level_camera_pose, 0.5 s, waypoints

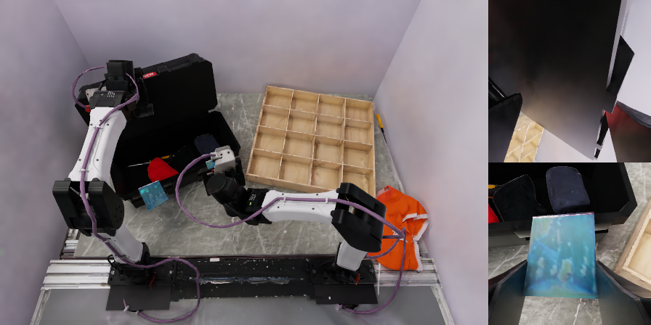R -65 807 448, -31 34 89, 94 -3 34, 65. L -302 669 660, -24 63 74, -17 -77 61, 87. Camera 956, 1 86 52, 100 -1 0
R484702362469534589594497534065 L424667415476563574483423561087

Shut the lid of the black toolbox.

R484702362469534589594497534045 L432670403472545585487411543086
